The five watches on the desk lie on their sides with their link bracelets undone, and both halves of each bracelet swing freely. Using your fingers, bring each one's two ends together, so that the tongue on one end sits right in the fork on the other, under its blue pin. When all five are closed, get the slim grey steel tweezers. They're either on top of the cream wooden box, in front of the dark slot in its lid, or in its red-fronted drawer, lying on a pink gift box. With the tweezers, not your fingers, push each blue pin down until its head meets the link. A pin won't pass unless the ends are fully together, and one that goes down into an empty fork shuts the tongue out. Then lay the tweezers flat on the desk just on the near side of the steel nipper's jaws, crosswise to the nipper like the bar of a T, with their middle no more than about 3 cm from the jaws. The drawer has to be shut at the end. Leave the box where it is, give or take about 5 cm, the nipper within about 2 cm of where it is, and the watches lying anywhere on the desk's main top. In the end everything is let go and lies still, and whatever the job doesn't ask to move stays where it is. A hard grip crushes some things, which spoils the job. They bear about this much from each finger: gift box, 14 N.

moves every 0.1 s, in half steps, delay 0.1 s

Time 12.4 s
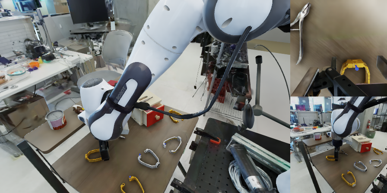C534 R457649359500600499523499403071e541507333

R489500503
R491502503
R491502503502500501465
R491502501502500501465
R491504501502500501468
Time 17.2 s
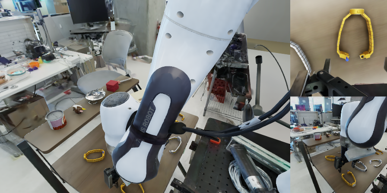C534 R482643327502600499427501432089e547486309

R502500501503504505500
R502500501503504505500
R504502501
R504500499
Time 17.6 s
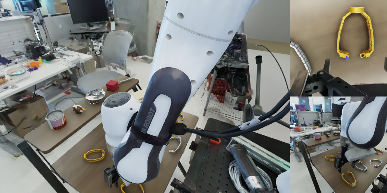C534 R482644328501600500426500433089e547486309

R503500497
R502510494
R500520492
R500522494
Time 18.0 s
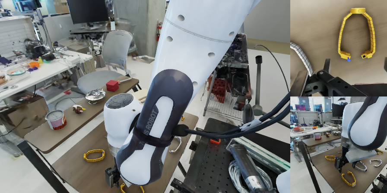C534 R483644328500600500426500433089e546487309

R500526494
R497526495
R495526496
R492524498
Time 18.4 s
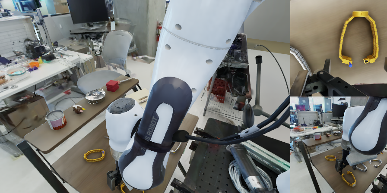C534 R484647327500600501426500433089e545488309

R490522497
R488518498
R486514498
R486510498
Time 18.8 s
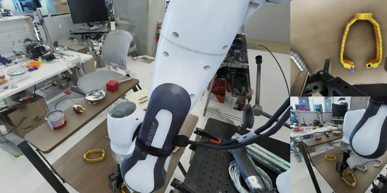C534 R484650327500600501426501433089e544490309

R486508498
R486506498
R485506500
R488506498498502499493
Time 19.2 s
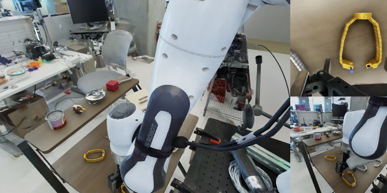C534 R483650327500600501426501433089e543491309

R494504500498502499493
R497502501498502499490
R502500501498500499495
R502498501498500499460
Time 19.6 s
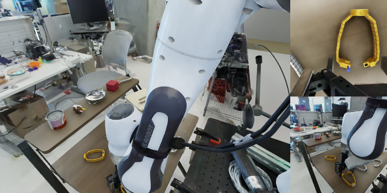C534 R482651327499600500425500433079e543491309

R503496499499500497460
R503496499499498497461
R503496497499498497472
R505496497501498498481
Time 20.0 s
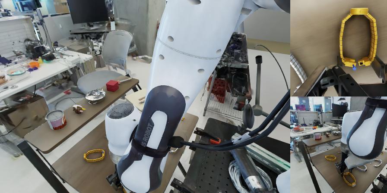C534 R482651327500600500425500434045e543492310

R504498499501498498491
R504496499501498498528
R504496499501498498529
R504496499500498500527
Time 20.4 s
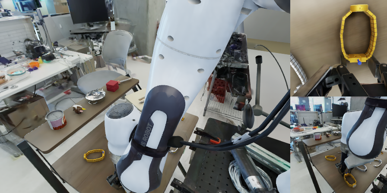C534 R482651327500600500425500434048e543492310

R502494501500498500518
R500494500500498500509
R500494500
R500494500
